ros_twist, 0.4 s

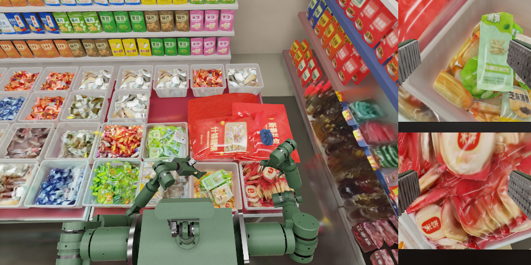R 383 -455 216, 5 -2 -100, -43 -90 0, 82. L 430 -59 206, 30 -58 -75, -85 -53 7, 81. Camera -114 -35 1403, 55 -1 -83, -3 -100 0

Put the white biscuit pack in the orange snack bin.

right_twist: {linear: {x: 0.000, y: 0.000, z: 0.000}, angular: {x: 0.00, y: 0.00, z: 0.00}}
right_gripper: {position: 0.085}
left_twist: {linear: {x: 0.206, y: 0.192, z: 0.000}, angular: {x: 0.08, y: 0.07, z: 0.35}}
left_gripper: {position: 0.085}
